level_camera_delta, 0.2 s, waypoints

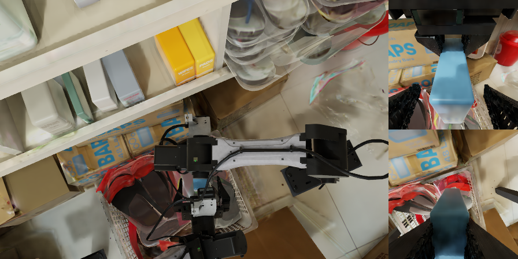R 11 1129 124, -1 98 18, 100 0 6, 31. L 14 1137 50, -7 32 94, 100 2 6, 93. Camera 1558, 0 99 16, 100 0 0

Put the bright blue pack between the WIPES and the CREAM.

R500500500500500500469 L502499498500500500460
